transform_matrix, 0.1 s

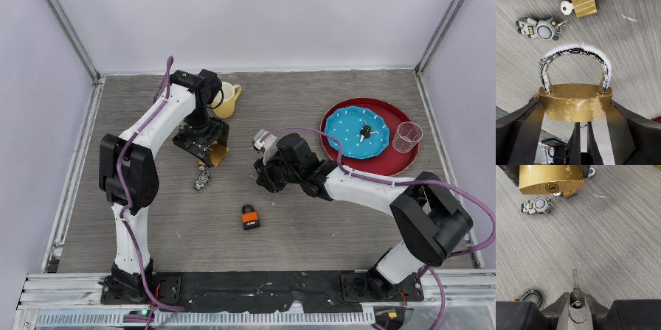R 280 -10 79, 42 66 -62, 81 -58 -7, 20. L 343 120 117, -2 1 -100, 86 -51 -2, 67. Camera -173 7 954, 49 2 -87, -1 -100 -3
right matrix: 0.404 0.815 0.416 0.280 0.479 -0.576 0.662 -0.010 0.779 -0.068 -0.623 0.079; gripper: 0.020
left matrix: 0.513 0.858 -0.018 0.343 0.859 -0.513 0.007 0.120 -0.003 -0.019 -1.000 0.117; gripper: 0.067

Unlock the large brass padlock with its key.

right matrix: 0.313 0.838 0.447 0.288 0.430 -0.544 0.720 0.012 0.847 -0.034 -0.531 0.109; gripper: 0.013
left matrix: 0.511 0.859 -0.017 0.343 0.860 -0.511 0.008 0.120 -0.002 -0.018 -1.000 0.117; gripper: 0.026
